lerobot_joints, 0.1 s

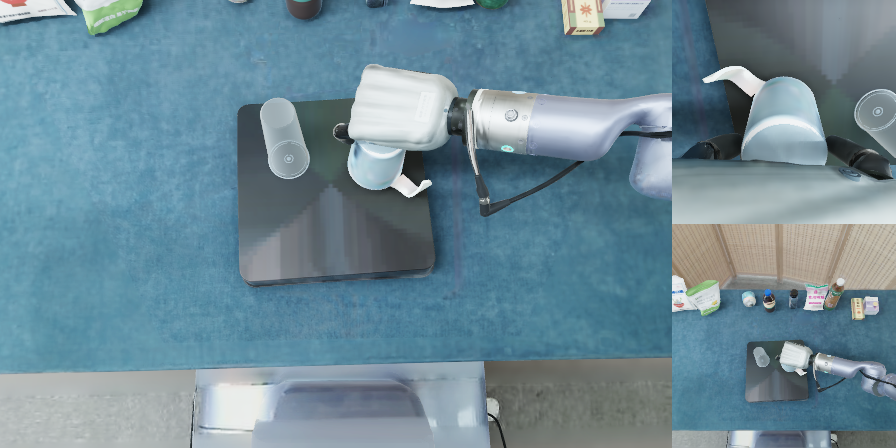R joints 68 -72 -2 -75 -115 52 8, 405 -51 139, -2 1 -100, 1 100 1, 64, tips -23 87 119, -44 143 132, -35 75 73, -49 70 65, -64 71 56. L joints -1 -66 -5 -97 83 85 5, 302 420 187, 47 -40 -78, 87 11 47, 96, tips 14 71 135, 28 158 140, 37 67 97, 46 70 74, 63 69 66. Camera 147 2 700, 26 0 -97, 1 -100 0
{"right_j1.pos": 68.4, "right_j2.pos": -71.8, "right_j3.pos": -2.4, "right_j4.pos": -75.4, "right_j5.pos": -114.7, "right_j6.pos": 51.9, "right_j7.pos": 8.5, "right_grip.pos": 64, "right_thumb_x.pos": -22.9, "right_thumb_y.pos": 86.8, "right_thumb_z.pos": 119.0, "right_index_x.pos": -43.6, "right_index_y.pos": 143.2, "right_index_z.pos": 131.7, "right_middle_x.pos": -34.6, "right_middle_y.pos": 74.8, "right_middle_z.pos": 73.1, "right_ring_x.pos": -49.1, "right_ring_y.pos": 70.1, "right_ring_z.pos": 64.8, "right_little_x.pos": -63.7, "right_little_y.pos": 71.5, "right_little_z.pos": 55.8, "left_j1.pos": -0.6, "left_j2.pos": -66.5, "left_j3.pos": -5.2, "left_j4.pos": -97.2, "left_j5.pos": 82.5, "left_j6.pos": 84.8, "left_j7.pos": 4.9, "left_grip.pos": 100, "left_thumb_x.pos": 14.4, "left_thumb_y.pos": 70.7, "left_thumb_z.pos": 134.7, "left_index_x.pos": 27.7, "left_index_y.pos": 158.2, "left_index_z.pos": 140.3, "left_middle_x.pos": 37.2, "left_middle_y.pos": 66.5, "left_middle_z.pos": 97.1, "left_ring_x.pos": 46.2, "left_ring_y.pos": 69.8, "left_ring_z.pos": 73.8, "left_little_x.pos": 62.8, "left_little_y.pos": 69.2, "left_little_z.pos": 66.3}

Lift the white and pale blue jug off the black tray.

{"right_j1.pos": 67.4, "right_j2.pos": -70.8, "right_j3.pos": -1.6, "right_j4.pos": -74.3, "right_j5.pos": -112.3, "right_j6.pos": 54.2, "right_j7.pos": 15.8, "right_grip.pos": 19, "right_thumb_x.pos": -22.9, "right_thumb_y.pos": 86.7, "right_thumb_z.pos": 119.0, "right_index_x.pos": -43.6, "right_index_y.pos": 143.2, "right_index_z.pos": 131.7, "right_middle_x.pos": -34.6, "right_middle_y.pos": 74.8, "right_middle_z.pos": 73.1, "right_ring_x.pos": -49.1, "right_ring_y.pos": 70.1, "right_ring_z.pos": 64.8, "right_little_x.pos": -63.7, "right_little_y.pos": 71.5, "right_little_z.pos": 55.8, "left_j1.pos": -6.4, "left_j2.pos": -63.8, "left_j3.pos": -6.9, "left_j4.pos": -104.3, "left_j5.pos": 78.2, "left_j6.pos": 78.4, "left_j7.pos": 2.9, "left_grip.pos": 100, "left_thumb_x.pos": 14.4, "left_thumb_y.pos": 70.7, "left_thumb_z.pos": 134.7, "left_index_x.pos": 27.7, "left_index_y.pos": 158.2, "left_index_z.pos": 140.3, "left_middle_x.pos": 37.2, "left_middle_y.pos": 66.5, "left_middle_z.pos": 97.1, "left_ring_x.pos": 46.2, "left_ring_y.pos": 69.8, "left_ring_z.pos": 73.8, "left_little_x.pos": 62.8, "left_little_y.pos": 69.2, "left_little_z.pos": 66.3}
